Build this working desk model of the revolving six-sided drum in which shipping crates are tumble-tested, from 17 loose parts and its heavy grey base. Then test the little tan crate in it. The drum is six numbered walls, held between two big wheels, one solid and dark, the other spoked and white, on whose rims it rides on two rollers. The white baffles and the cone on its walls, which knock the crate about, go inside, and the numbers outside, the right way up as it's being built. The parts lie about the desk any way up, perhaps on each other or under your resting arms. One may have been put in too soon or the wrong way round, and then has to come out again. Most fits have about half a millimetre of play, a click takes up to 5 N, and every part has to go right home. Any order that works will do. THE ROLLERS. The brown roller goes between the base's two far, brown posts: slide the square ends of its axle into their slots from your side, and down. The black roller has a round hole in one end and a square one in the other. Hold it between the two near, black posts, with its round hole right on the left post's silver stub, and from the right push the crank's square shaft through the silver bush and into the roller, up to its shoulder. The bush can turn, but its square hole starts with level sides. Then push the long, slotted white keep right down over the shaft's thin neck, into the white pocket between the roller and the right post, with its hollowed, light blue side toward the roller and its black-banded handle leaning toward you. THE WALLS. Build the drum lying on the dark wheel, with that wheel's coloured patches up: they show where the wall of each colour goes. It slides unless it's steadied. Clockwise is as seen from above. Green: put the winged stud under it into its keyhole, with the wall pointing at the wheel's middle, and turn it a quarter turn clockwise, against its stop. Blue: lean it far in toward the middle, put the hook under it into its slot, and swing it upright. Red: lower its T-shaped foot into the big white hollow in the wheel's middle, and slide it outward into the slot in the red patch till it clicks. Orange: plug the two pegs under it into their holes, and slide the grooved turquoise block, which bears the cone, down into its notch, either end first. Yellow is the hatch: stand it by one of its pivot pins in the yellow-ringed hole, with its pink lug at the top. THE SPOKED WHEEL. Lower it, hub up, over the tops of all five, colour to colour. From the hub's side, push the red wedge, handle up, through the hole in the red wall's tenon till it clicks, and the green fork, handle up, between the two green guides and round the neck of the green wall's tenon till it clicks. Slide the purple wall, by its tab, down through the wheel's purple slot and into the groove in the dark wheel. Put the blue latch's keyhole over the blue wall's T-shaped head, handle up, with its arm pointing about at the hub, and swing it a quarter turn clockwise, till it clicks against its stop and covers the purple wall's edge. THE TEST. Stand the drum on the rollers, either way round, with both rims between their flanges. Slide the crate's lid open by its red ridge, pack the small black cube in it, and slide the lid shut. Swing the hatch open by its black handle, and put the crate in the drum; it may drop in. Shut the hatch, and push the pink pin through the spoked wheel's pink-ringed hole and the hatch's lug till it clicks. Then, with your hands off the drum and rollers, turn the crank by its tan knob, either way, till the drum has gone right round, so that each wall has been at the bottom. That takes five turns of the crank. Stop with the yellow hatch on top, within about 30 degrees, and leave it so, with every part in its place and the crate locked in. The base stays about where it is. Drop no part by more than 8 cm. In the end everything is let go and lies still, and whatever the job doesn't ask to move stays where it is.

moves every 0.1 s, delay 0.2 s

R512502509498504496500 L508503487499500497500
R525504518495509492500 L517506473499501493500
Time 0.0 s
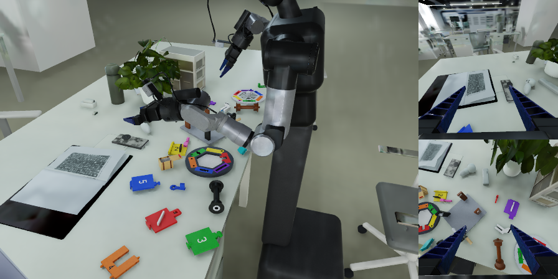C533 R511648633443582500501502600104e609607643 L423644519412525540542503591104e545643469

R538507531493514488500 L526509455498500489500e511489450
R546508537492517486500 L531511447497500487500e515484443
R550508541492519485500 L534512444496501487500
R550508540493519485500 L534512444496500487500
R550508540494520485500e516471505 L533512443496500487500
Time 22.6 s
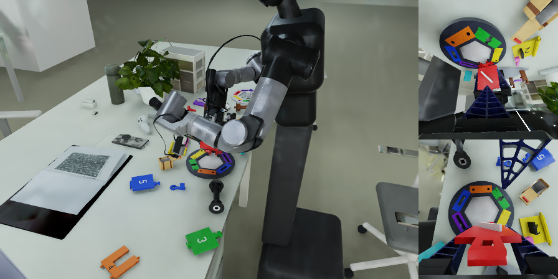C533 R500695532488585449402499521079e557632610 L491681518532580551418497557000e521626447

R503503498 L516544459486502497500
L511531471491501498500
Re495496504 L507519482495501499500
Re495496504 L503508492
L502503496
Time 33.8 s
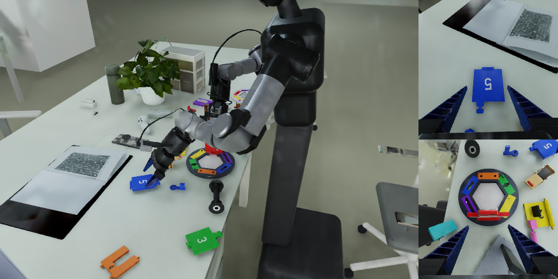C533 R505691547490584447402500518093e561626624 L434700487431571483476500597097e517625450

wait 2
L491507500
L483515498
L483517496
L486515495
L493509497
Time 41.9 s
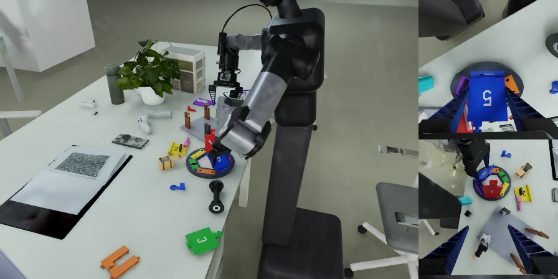C533 R515666575490584447402500518093e576608645 L510702514485598512433499425080e524621439

L507499497512500512490e552499473
L507499496511499511490
L506499496511500511490
L506500496511500512490e552492485
L506502495511500511490e560494491
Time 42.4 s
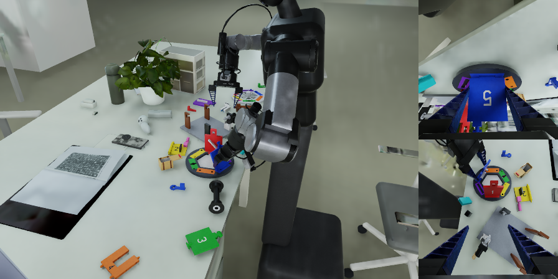C533 R515666575490584447402500518093e576608645 L510701514463587533433499426080e546619428

L505502495511499511490
L503501494511498512490
L504502495506499506490
L502504494
L497500498e504500501
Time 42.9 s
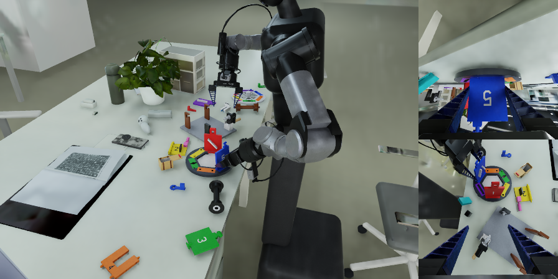C533 R515666575490584447402500518093e576608645 L513701513448571547433500426080e569616426

L498500499e504500501
L498500498
hold
hold
hold
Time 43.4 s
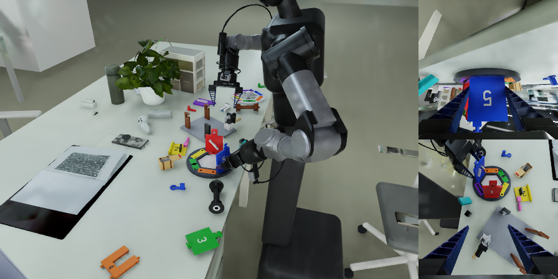C533 R515666575490584447402500518093e576608645 L512701513447571547433500425080e575616428

hold
L500500500505501506490
L501500501510503511490
L505505495506501505490
L501504491
L499500497
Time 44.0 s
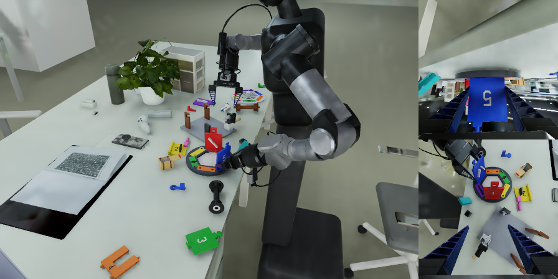C533 R515666575490584447402500518093e576608645 L513701513443561555431500428080e586617434

hold
hold
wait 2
R496508486501501500500
R491516472502501500500
R489527455503500499500
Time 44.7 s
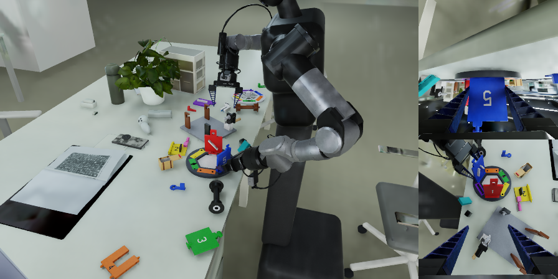C533 R514668574489585448402499520093e573611642 L512701513443561555431500427080e589617436

R485535448505501498500
R487541446504500498500
R487545450504500498500
R492535466503500498500
R496521478502500499500
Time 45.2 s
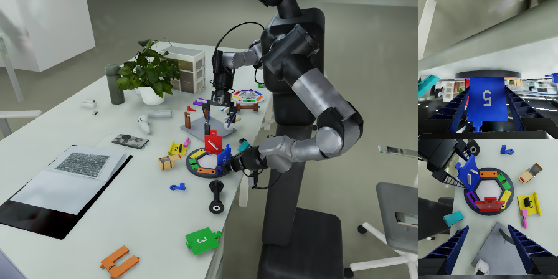C533 R506685550489588455402499522093e560622628 L512701513443561555431500427080e589617436

R497509492
R500503496
hold
hold
hold
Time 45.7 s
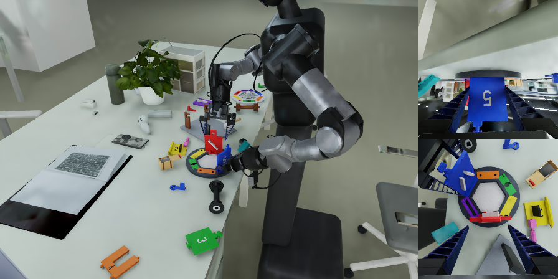C533 R505690545490589456402500522093e556626620 L512701513443561555431500427080e589617436

R499504497
R499508496
R499509495
R499508496500499500500
R499507496
R499507496
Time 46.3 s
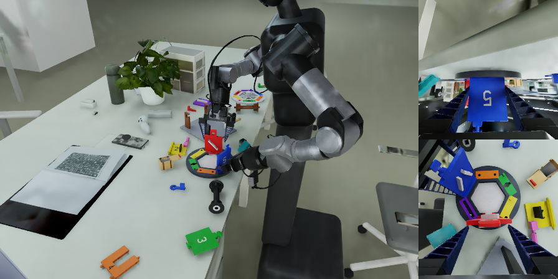C533 R504693544490589456402500521093e555627618 L512701513443561555431500427080e589617436

R499506496
R499505497
R500505497
R500505497
R500504497
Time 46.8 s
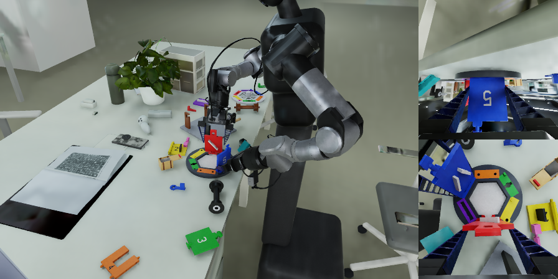C533 R503696543490589456402500521093e555627617 L512701513443561555431500427080e589617436

R500504498
R500504498
R501504497
R501504497
R501504497
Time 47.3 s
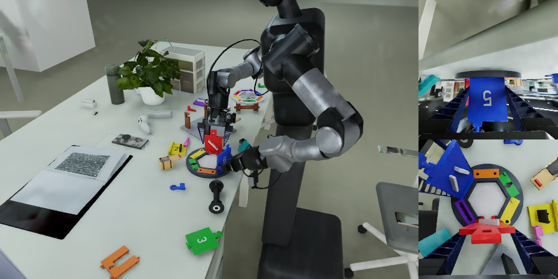C533 R503698542490589456402499521093e555628616 L512701513443561555431500427080e589617436

R500504498
R501504497
R501505497
R501505497
R501503498500499500471
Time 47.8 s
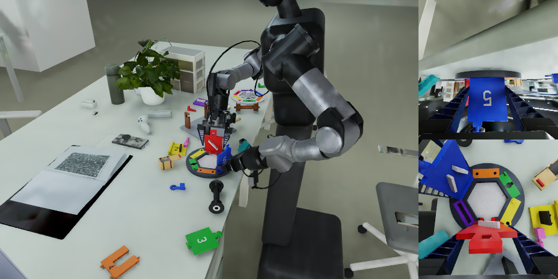C533 R502699541490589456402499521093e555628615 L512701513443561555431500427080e589617436

R501501499500499500471
R501500499500499500483
R501500499500500500485
R500500499500500500485
R500500499500500500485
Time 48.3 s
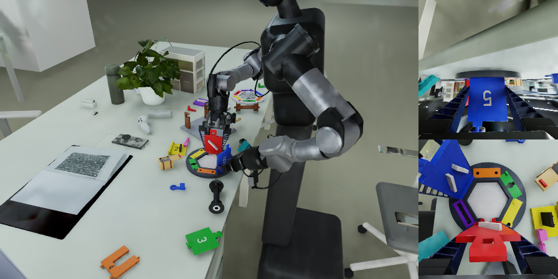C533 R502700541490589456402499520080e555629614 L512701513442561555431500427080e589617436

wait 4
R501500501497500501490
R501500502493499501490
R501500503495500501490
R501501505
R501501505
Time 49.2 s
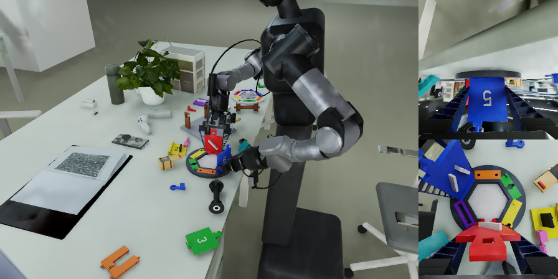C533 R503700541489587451402499520080e557629616 L512701513442561555431500427080e589617436

R501501504
R501501504
R501501504
R501501504
R501501504
R500501503
R500501502
R500501502
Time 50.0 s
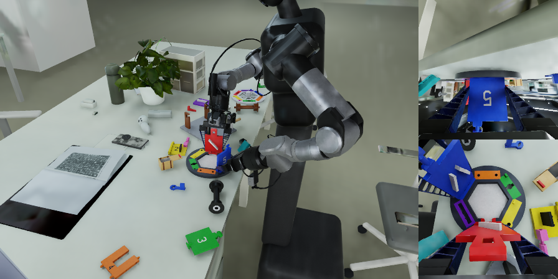C533 R503700541489586451402499520080e558629617 L513701513443561555431500427080e590617436

R500501502
R500501502
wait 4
R500500501 L499500500500500500514
R500500500 L499500500500500500514
L503496497500500501511
L507493494
L509491492
L508491492
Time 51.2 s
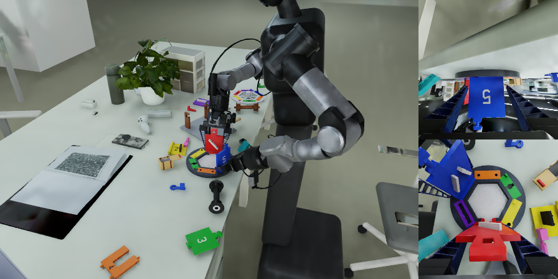C533 R503700541489586451402499520079e558629617 L514700511442561555431500427092e592615437

L509490492
L509491492e507486495
L507492493e504488494
R500500499500500500514 L504496496
R500500499500500500514 L502498499
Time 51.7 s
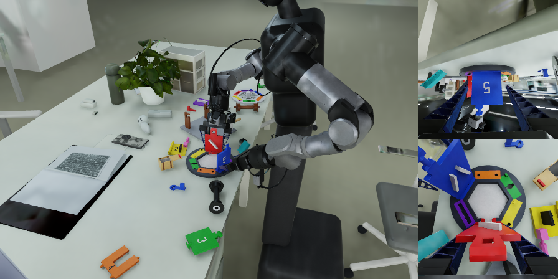C533 R503700541489586451402499520079e558629617 L518695507442561554431500427092e597610437

R500499497499500500511
R500498494
R500498495
R500498496
R500499498
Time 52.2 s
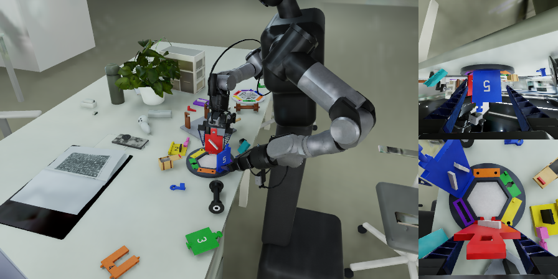C533 R503701542489587451402499520092e558629617 L518695507442561554431500427092e597609436

R501495501
R501491503
R500490506
R499491506
R499492506
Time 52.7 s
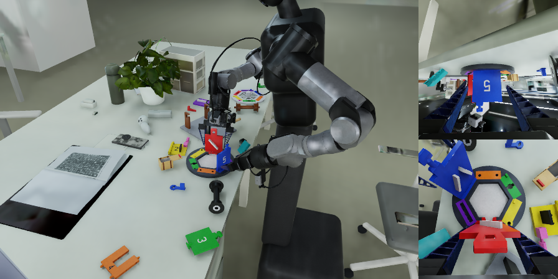C533 R504698542490586451402500520092e558628618 L518695507442561555431500427092e597609436

R499492505
R499493504
R499494504
R499494504
R499494504
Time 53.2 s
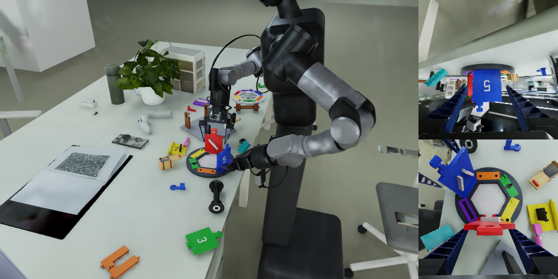C533 R504695544490586451402500520092e558627620 L518695507442561555431500427092e597609436

R498495503
R498495503
R499495504
R499495504
R499496503
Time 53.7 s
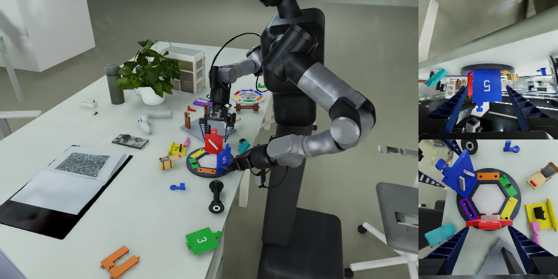C533 R504693545490586451402500520092e559626621 L518695507442561555431500427092e597609436

R499496503
R499495504
R498495504
R498495503
R499496503
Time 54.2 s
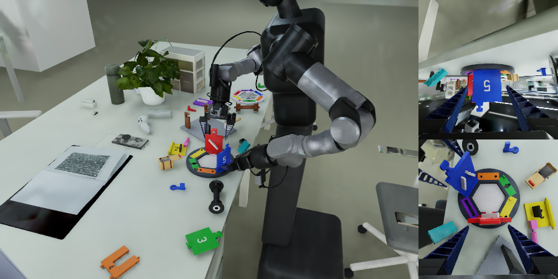C533 R505691546490586451402500520092e559626623 L518695507442561555431500427092e597609436

R499496503
R499496503
R499497502
R498499502
R498499502
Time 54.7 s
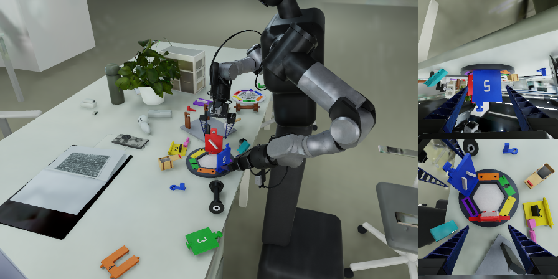C533 R505690547490586451402500520092e559625623 L518695507442561555431500427092e597609436

R498499502
R498499502
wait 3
L497495491493502504505
L495489481487505509505
L492486470480507513500
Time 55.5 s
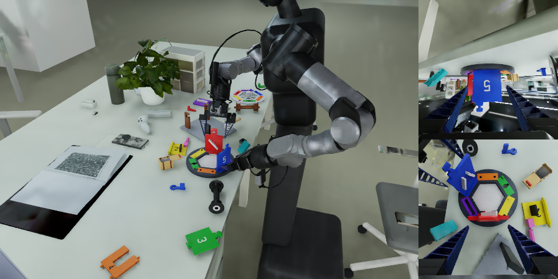C533 R504690547489586451402499520092e559625624 L518694506441561553430495428094e598607436

L491487463476508515500
L491486461474509516500
L491487459473509515500
L490487460473509513500
L490487460472509512500
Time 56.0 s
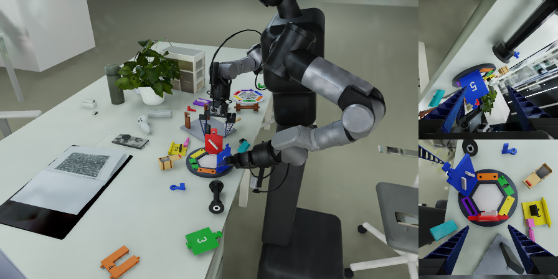C533 R504690547489586451402499520092e559625624 L514687488432564536428450453096e602598434

L490486461471509511500
L491487461471509510500
L491486462471510509500e494482489
L491487461470509508500
L491490461470509506500
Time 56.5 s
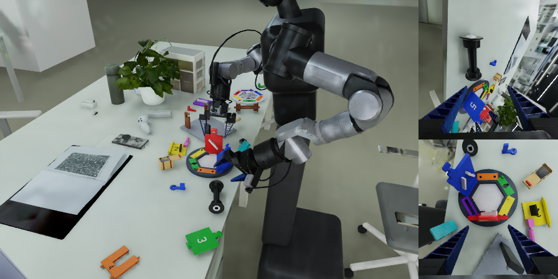C533 R504690547489586451402499520092e559625624 L509681467424563515436423501096e601589430

L491494462470509504500
L491498462470509503500
L491502463470509502500
L492513461470508500500
L491522461469507499500
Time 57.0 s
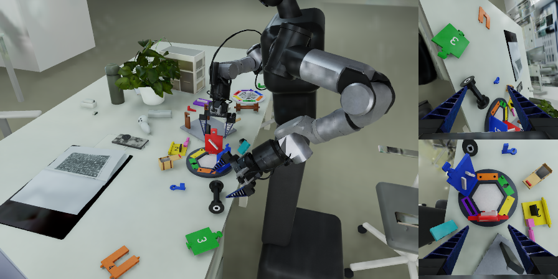C533 R504690547489586451402499520092e559625624 L504678447420559493447435554096e594585424

L491530461469507498500
L491533462470507497500
L491536461469507496500
L491538461469506495500
L494530473479504496500e482529504
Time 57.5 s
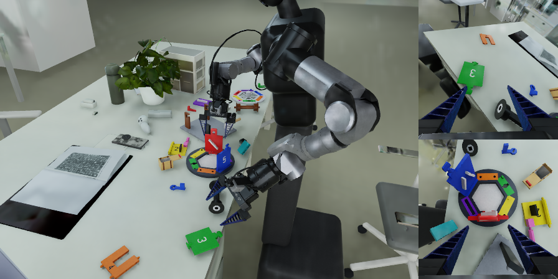C533 R504690547489586451402499520092e559625624 L500692427420553472455479587096e586597422

L496520485488502497500e485518502
L498509494495501499500
L499503498
hold
hold
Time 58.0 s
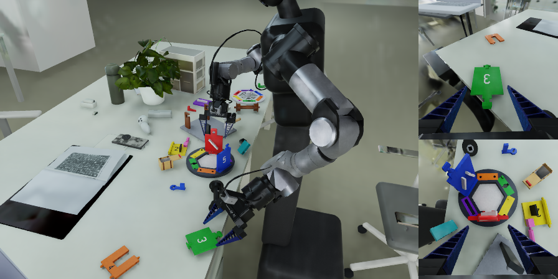C533 R504690547489586451402499520092e559625624 L498700419421549464458500591096e581607424

hold
L492507496500500499500
L483513493
L480512492
L482510492
L490506495
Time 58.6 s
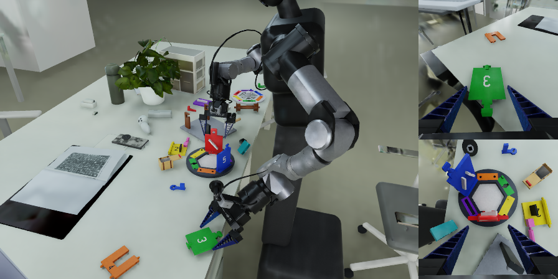C533 R504690547489586451402499520092e559625624 L493704417421550464459500591096e578609424

L496502497500499500467
L500500499500499499467
L499499500500500500480
L499499500500500500485
L500500499500500500485
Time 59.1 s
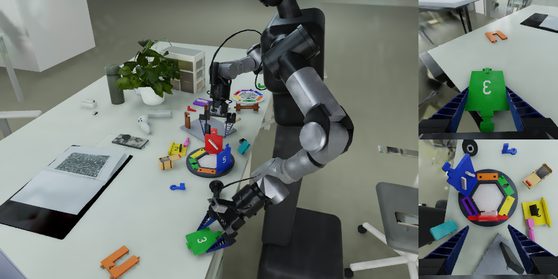C533 R504690547489586451402499520092e559625624 L491706416422551464458500591080e576610424

L500500500500500500485
L500485500
L500470500
L499477500
L500493502
hold
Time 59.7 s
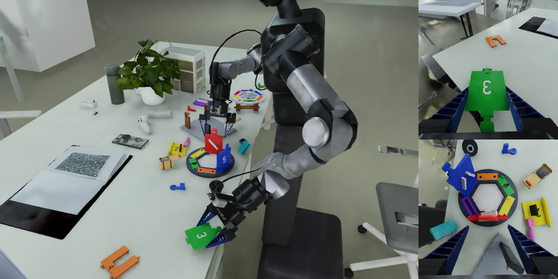C533 R504690547489586451402499520092e559625624 L490698415422550464458501591080e576606422

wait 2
L499494515508498499490
L498489529516496498490
L493480546525495498490
L493477556530493497490
L492476561531492495490
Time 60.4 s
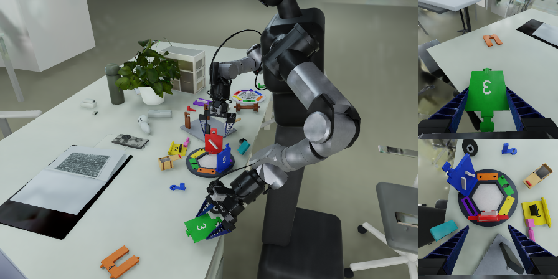C533 R504690547489586451402499520092e559625624 L490695425426560471452483586080e574600419

L493477561530491494490e474479488
L491483561529490493490
L491490561528489492490
L490491560527488490490
L491492559527487489490
